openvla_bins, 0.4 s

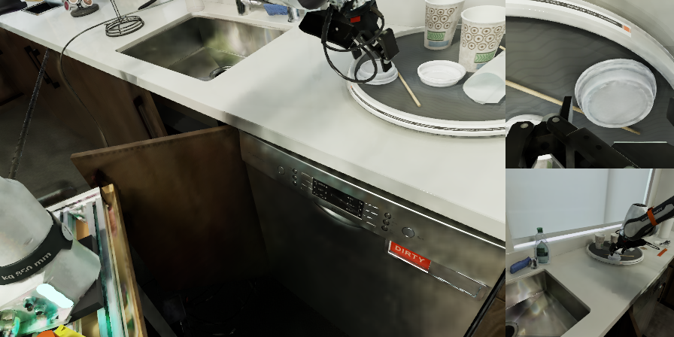R 271 -238 774, 45 54 71, -48 -53 70, 88. Camera 1207, -17 -72 -67

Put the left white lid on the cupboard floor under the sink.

129 129 129 128 128 128 254
